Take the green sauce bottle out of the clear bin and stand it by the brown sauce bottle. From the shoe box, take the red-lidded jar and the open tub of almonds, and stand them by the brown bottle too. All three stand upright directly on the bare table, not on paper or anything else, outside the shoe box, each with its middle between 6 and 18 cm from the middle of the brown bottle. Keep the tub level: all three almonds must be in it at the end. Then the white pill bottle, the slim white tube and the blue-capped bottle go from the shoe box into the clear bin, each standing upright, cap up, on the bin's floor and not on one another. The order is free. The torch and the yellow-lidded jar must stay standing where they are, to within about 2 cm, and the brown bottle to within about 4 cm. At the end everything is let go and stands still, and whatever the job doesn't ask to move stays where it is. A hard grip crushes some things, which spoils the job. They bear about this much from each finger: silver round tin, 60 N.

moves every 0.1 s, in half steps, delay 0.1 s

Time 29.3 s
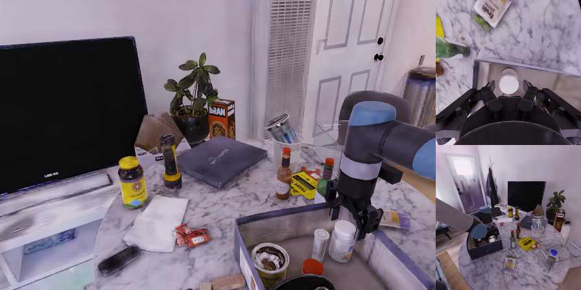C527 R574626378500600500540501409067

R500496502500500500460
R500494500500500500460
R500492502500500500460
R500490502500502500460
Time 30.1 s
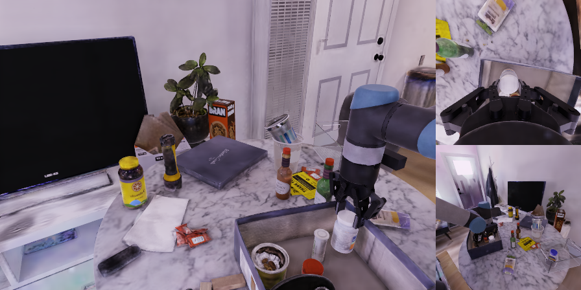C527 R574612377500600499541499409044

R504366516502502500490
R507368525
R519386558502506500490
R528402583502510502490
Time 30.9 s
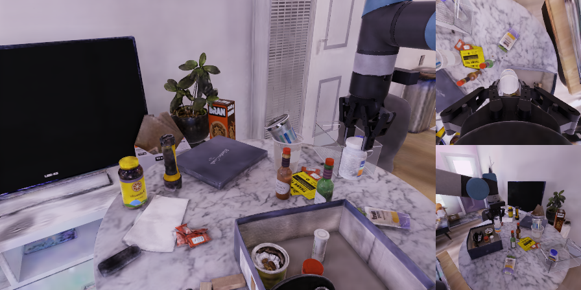C527 R580576397500600500534500406044

hold
hold
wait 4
R499496512
R501492542500504500490
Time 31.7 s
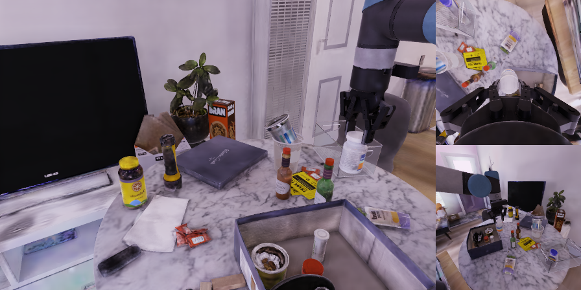C527 R581575400500600500533500406044

R501488584500508500490
R504486626500512500490
R510490662500514500490
R522498691498518500490
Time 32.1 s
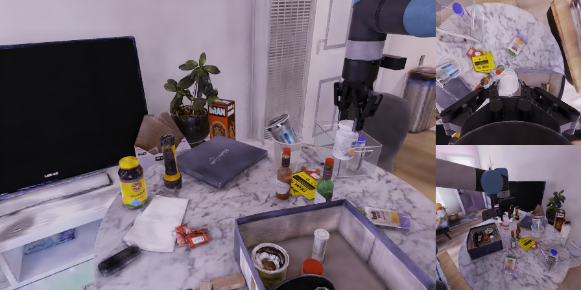C527 R581573416500600501529501404044

R538510709498520500490
R553522719498522500490
R567536720500520498490
R580550712500520498490
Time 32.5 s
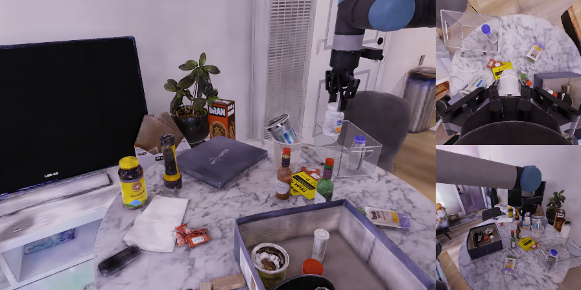C527 R590575459500600500515500401044

R590560695498520500490
R594566673498520500490
R591568647498518500490
R582564618500514500490
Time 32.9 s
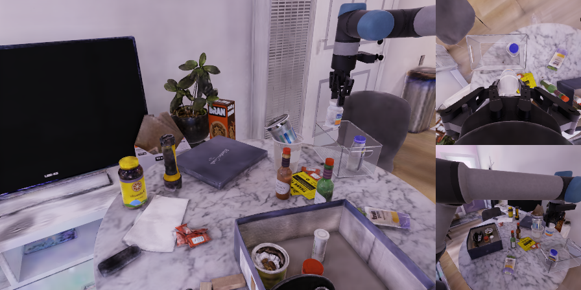C527 R607585493500600500503500400044

R568554585498510500490
R542536550498506500490
R518520520
R504508504
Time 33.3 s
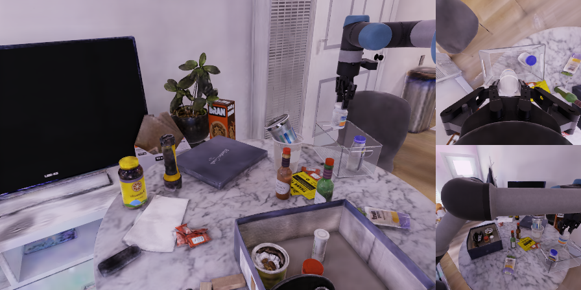C527 R615591504500600500498500400044

R502504500
R502504500
R500504500
hold
hold
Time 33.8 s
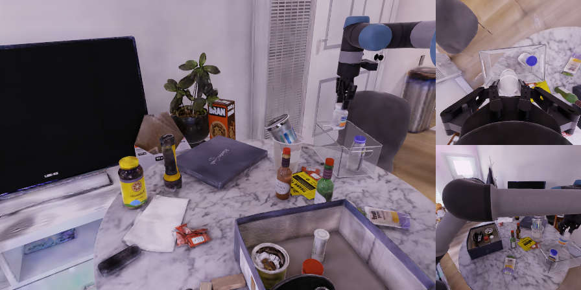C527 R616592504500600500498500400044

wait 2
R500512500
R500524500
R500534500
R500534498
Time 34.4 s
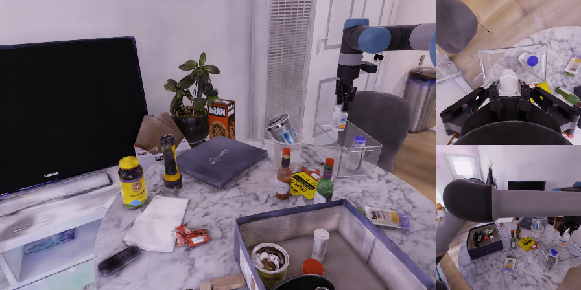C527 R616595504500600500498500400044

R500536498
R500536498
R500536500
R500524498
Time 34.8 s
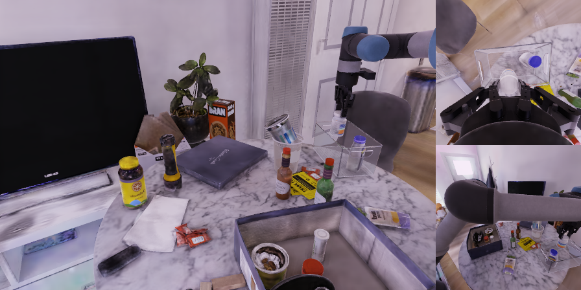C527 R616601504500600500498500400044

R500526498
R500530498
R500536500
R500534498
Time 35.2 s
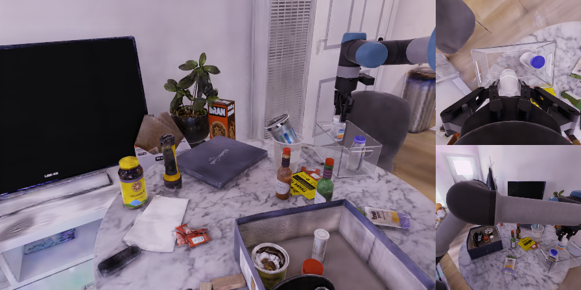C527 R616605504500600500498500400044

R500534498
R500536498
R500536498
R500526498
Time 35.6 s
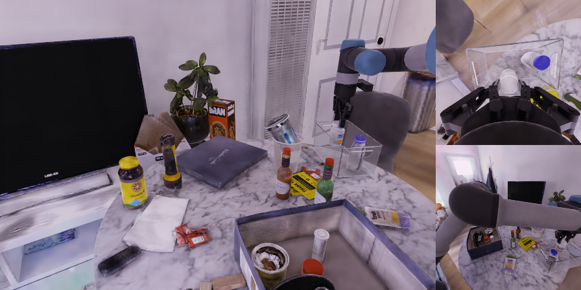C527 R616612504500600500498500400044

R500526498
R500530498
R500536498
R500536498
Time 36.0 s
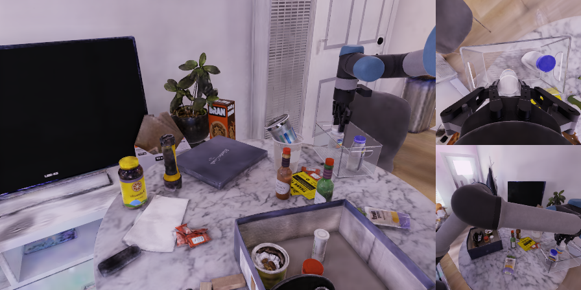C527 R616617504500600500498500400044

R500536498
R500536498
R500536498
R500526498
